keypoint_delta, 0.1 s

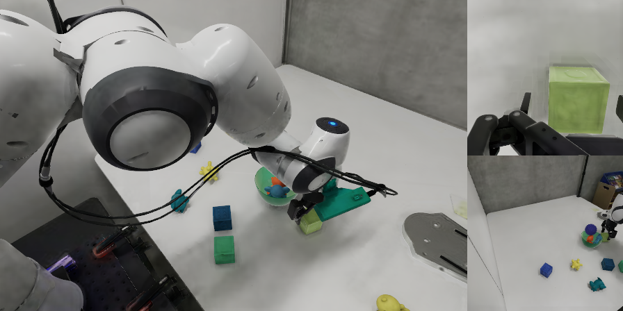R 195 685 456, 1 100 0, -93 1 -36, 88. Camera 725, -3 68 73, 100 5 0

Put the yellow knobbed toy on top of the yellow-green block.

R475442497495500498503499502
